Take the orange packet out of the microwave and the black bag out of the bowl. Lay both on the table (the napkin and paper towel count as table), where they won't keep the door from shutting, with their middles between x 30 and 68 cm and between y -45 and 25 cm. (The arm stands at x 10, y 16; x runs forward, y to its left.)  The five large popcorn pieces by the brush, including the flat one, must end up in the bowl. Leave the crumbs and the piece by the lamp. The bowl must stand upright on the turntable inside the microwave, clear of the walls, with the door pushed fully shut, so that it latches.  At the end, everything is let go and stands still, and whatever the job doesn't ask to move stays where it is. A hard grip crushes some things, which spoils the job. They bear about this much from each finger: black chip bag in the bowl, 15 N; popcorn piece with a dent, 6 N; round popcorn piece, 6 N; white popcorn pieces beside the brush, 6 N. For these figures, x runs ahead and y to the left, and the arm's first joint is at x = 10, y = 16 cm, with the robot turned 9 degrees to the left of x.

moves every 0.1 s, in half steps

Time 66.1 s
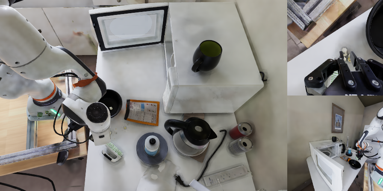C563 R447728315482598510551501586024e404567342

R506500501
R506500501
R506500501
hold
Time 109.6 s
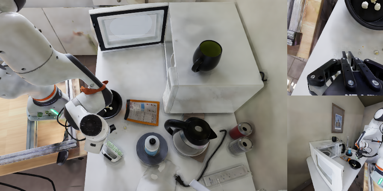C563 R452730311491598517587499549011e408569340

R495486517
R497486512
R499486508
R500490503
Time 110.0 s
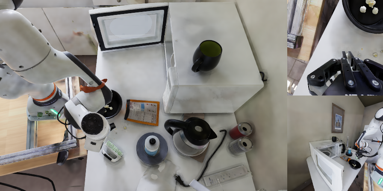C563 R451728313490598518587500549011e407568341

R500494500
hold
hold
R500504500
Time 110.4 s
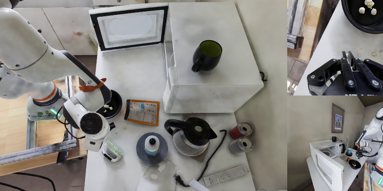C563 R451727313490598518587500549011e405568341

R500504500
R502504499
R502504499
R502504499
R502504499
R502504499
R502504499
R502504499
R502504499
R502504499
R502504499
hold
R503502498
R503500498
R505500496
R505500496
R503500498
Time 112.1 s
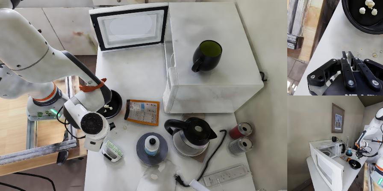C563 R451728314490598518587500549011e406568341

hold
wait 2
R502492512499492506500
R504484525502484512500
R506472546503474520500
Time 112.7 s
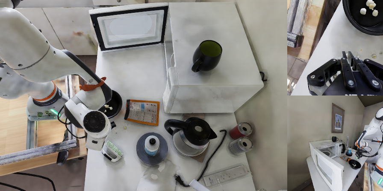C563 R452727315486598517585502553011e406568342

R506460562504468527500
R507452576504462530500
R508448583502460529500
R504452589502462522500
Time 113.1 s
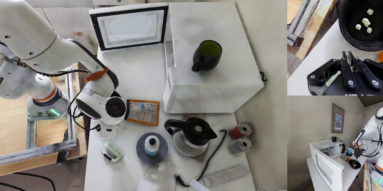C563 R454723326471595514571512569011e407568345

R500458592500462516500
R495464583498468510500
R491470584497470505500
R488474584496470501500
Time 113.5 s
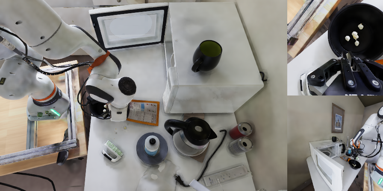C563 R457721338465593509559514579011e407568349

R486476588495470497500
R476494586493472495500
R473514581494474492500
R473516555495482494500
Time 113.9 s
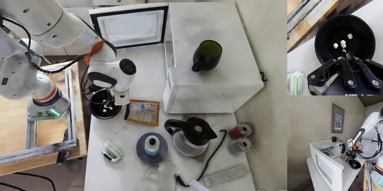C563 R456722354466594501545515588011e406567353

R466540527496488495500
R463560504498496497500
R469554494
R470554491
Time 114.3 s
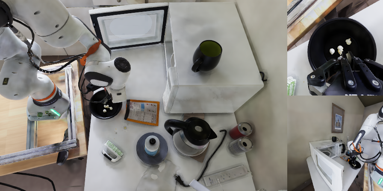C563 R453728357468595500543514589011e409568354

R475550492
R483534491497500500512
R487520493497500500512
R491506492497500500511
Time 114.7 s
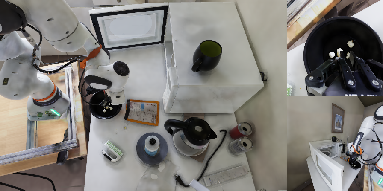C563 R451734357468595500542515589022e415570354

R494500492
R494496492
R494496492
R494496492
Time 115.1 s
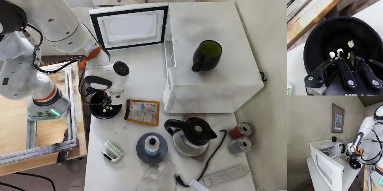C563 R451735357468595499542515589023e416571354

R495496494
R495496494
R498496497
R497494500
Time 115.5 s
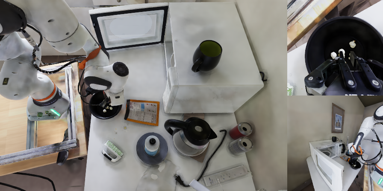C563 R450735356468595499543516589023e415570354

R508464501
R521434501
R523408510494490499516
R521392517488480502516
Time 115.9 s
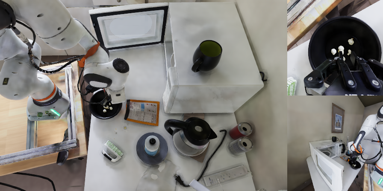C563 R453728356469595497541516590030e409568354

R508410527482468499514
R496434537476460499505
R481462541473456498500
R470480539472456500500
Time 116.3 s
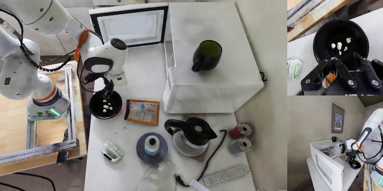C563 R454719360475595481523525594040e398565356

R468490536473456501500
R469490532473456501500
R474490531472456500500
R474488531470456498500
